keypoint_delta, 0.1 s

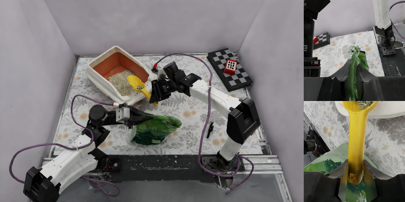R -13 768 465, -73 66 16, 61 53 59, 25. L -23 666 322, 99 -12 2, 5 23 -97, 7. Camera 957, -2 86 51, 100 2 0

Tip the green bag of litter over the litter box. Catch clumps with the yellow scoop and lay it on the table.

R483494511513505535483477506 L502512498499491505500496492
